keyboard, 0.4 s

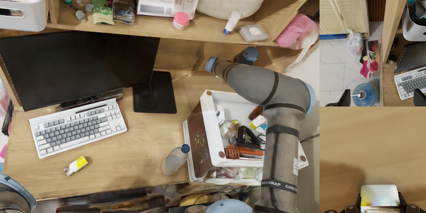R 617 924 924, 1 93 37, -100 0 4, 50. L -416 321 315, -10 87 48, 98 1 18, 88. Camera 947, 20 81 55, 97 -24 0

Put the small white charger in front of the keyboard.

R> a51 r27 s45 k4 l4 x40
